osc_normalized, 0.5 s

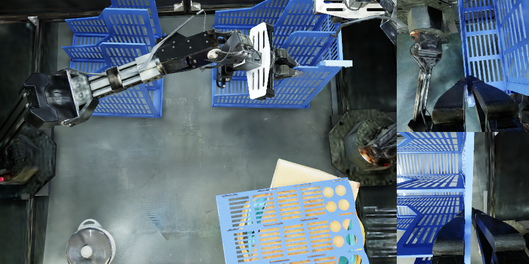R 246 -324 280, 25 -1 -97, -6 -100 0, 2. L 131 -230 274, -4 -82 -57, 100 -6 2, 1. Camera -156 -14 1044, 21 0 -98, -4 -100 0

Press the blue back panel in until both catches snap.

[0.002, 0.008, 0.000, -0.005, -0.007, 0.007, 1.00, 0.007, 0.005, -0.005, 0.000, 0.000, 0.000, 1.00]
